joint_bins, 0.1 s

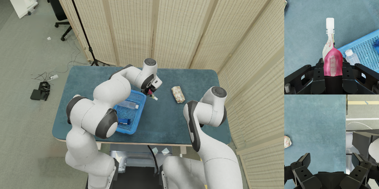R joints -6 -43 -8 -157 -6 113 35, 307 -331 295, -1 0 -100, -100 -1 1, 85. L joints -11 11 -16 -117 3 127 52, 513 -18 210, -2 -1 -100, -81 59 1, 26. Camera -88 -5 1255, 48 2 -88, 8 -100 2

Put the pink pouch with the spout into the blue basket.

128 128 128 128 128 128 128 255 130 122 130 121 126 130 128 1
